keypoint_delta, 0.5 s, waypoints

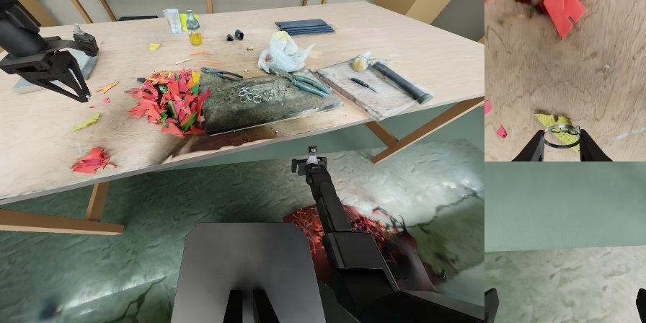R 306 569 343, 10 54 83, 99 -17 -1, 99. L -386 200 305, 0 100 3, 31 3 -95, 24. Base. Camera 280, 0 86 50, 100 0 0

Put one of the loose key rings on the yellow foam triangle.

R500499500501501501501499500 L470533494498500499501502488 B500500500
